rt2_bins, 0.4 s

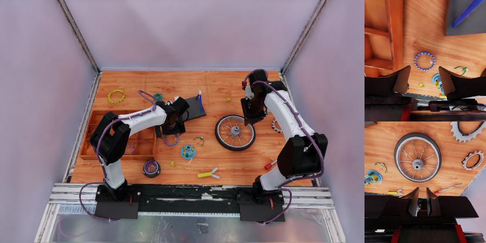R 285 -263 154, 22 4 -97, 15 -99 -1, 22. L 275 91 48, 32 10 -94, 24 -97 -2, 85. Camera -181 8 936, 51 3 -86, 2 -100 -2

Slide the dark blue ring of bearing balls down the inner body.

0 128 128 128 128 128 128 190 128 128 121 128 128 128 10
